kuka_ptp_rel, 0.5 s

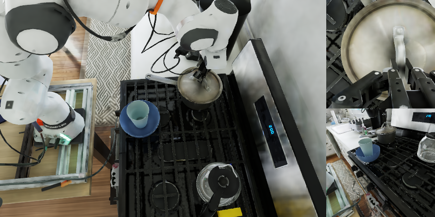R joints -5 17 14 -109 -5 124 57, 604 83 182, -3 -1 -100, 71 70 -3, 14. Camera 395 -406 905, 5 45 -89, 100 -9 0

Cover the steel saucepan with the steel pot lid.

PTP_REL {A1 0.16, A2 -0.11, A3 -0.12, A4 -0.28, A5 -0.24, A6 0.48, A7 0.19}
GRIP(0.3)
